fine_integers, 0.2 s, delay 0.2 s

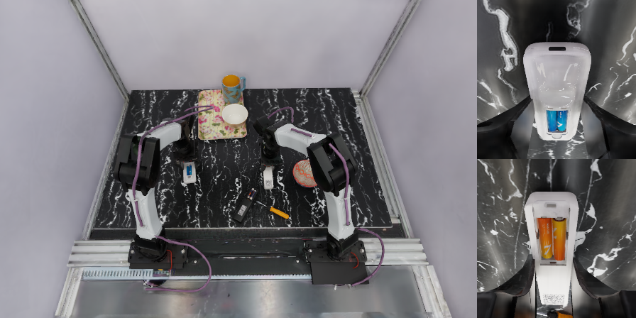R 323 -90 17, 13 4 -99, 2 -100 -3, 35. L 343 232 15, 10 2 -99, 13 -99 -1, 48. Camera -176 14 958, 50 1 -86, 0 -100 -1
32342,-9022,1693,-31009,-269,-1972,3500,34252,23164,1533,-31195,-1981,-1622,4848

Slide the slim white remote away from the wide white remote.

31203,-10714,1597,-31373,630,-1754,2424,34487,23001,1710,-31319,-886,-1703,3778
